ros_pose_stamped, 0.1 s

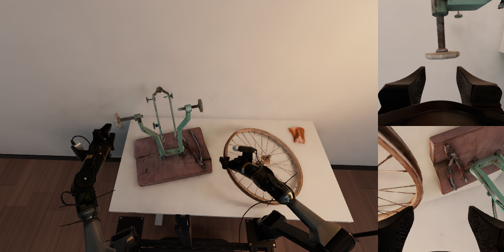R 266 -169 216, 65 30 -70, -1 92 39, 74. L 343 314 419, 97 -16 -19, -19 4 -98, 44. Camera -93 33 1041, 57 -4 -82, -9 -100 -2
right_pose: {position: {x: 0.2657, y: -0.1689, z: 0.2164}, orientation: {x: 0.065, y: 0.919, z: 0.190, w: 0.340}}
right_gripper: {position: 0.0745}
left_pose: {position: {x: 0.3428, y: 0.3138, z: 0.4192}, orientation: {x: -0.498, y: 0.590, z: -0.483, w: 0.412}}
left_gripper: {position: 0.0443}

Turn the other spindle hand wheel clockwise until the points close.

right_pose: {position: {x: 0.2540, y: -0.1882, z: 0.1942}, orientation: {x: 0.033, y: 0.938, z: 0.130, w: 0.318}}
right_gripper: {position: 0.0738}
left_pose: {position: {x: 0.3475, y: 0.3124, z: 0.4147}, orientation: {x: -0.498, y: 0.594, z: -0.487, w: 0.403}}
left_gripper: {position: 0.0429}
